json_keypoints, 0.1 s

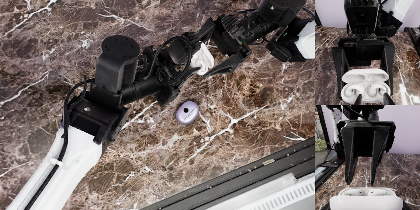R 297 -60 178, -16 99 0, 99 16 -3, 68. L 286 -34 202, 8 -91 -40, -99 -11 6, 27. Camera 135 98 757, 18 -7 -98, -37 -93 0
{"right": {"points": [316.9, -178.5, 178.4, 253.9, -67.3, 179.3, 340.8, -53.0, 177.0]}, "left": {"points": [276.4, 75.6, 250.5, 262.9, -36.6, 203.7, 309.5, -31.3, 201.1]}}

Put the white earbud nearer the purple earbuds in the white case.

{"right": {"points": [319.0, -179.6, 179.2, 276.9, -64.9, 179.7, 323.4, -57.4, 178.6]}, "left": {"points": [274.9, 82.6, 285.2, 268.7, -22.8, 224.7, 308.6, -17.1, 224.0]}}
